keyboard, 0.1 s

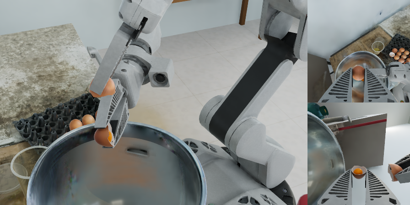R -83 437 487, -17 4 -98, -18 -98 -1, 40. L -83 336 501, -47 87 -12, 15 21 97, 34. Base. Camera 805, 0 61 79, 100 0 0

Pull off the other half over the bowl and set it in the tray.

R> i1 j5 x3 L> r1 x2
